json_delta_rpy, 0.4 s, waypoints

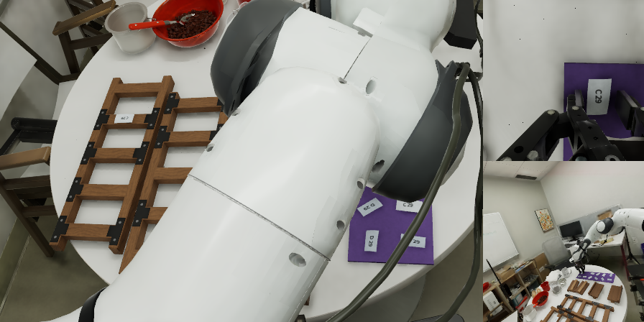R 632 -398 16, 1 0 -100, -95 30 -1, 39. Camera -84 -175 853, 61 10 -79, -15 -96 -23

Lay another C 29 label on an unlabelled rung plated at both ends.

{"arm": {"position": {"x": 0.1, "y": 0.0, "z": -0.1}, "rotation": {"roll": 0.0, "pitch": 0.2, "yaw": 0.0}, "grip": 0.41}}
